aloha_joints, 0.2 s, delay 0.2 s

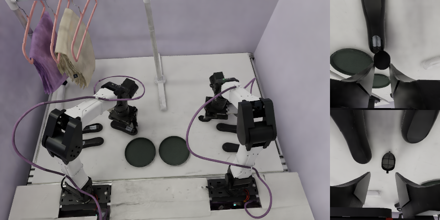R joints 5 105 70 -52 2 105, 342 -243 48, 6 -3 -100, -98 16 -6, 55. L joints -30 105 79 -62 -6 -97, 293 114 79, 8 6 -99, 91 -40 5, 33. Camera -166 -26 967, 50 -1 -86, -5 -100 -1
[-0.525, 1.836, 1.378, -1.077, -0.099, -1.688, 0.38, 0.092, 1.826, 1.221, -0.914, 0.032, 1.834, 0.64]

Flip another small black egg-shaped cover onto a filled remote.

[-0.525, 1.836, 1.377, -1.128, -0.119, -1.707, 0.27, 0.085, 1.829, 1.226, -0.978, 0.047, 1.853, 0.64]
